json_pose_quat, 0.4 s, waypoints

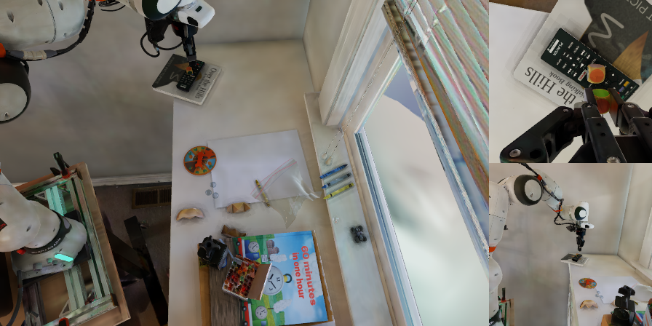R 579 284 95, 0 -1 -100, 20 98 -1, 19. Camera 405 -465 850, 20 41 -89, 90 -43 1
{"arm": {"position": [0.579, 0.284, 0.095], "rotation": [0.000, 0.099, 0.995, -0.004], "gripper": 0.019}}

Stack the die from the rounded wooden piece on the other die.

{"arm": {"position": [0.581, 0.286, 0.093], "rotation": [0.000, 0.101, 0.995, -0.004], "gripper": 0.000}}
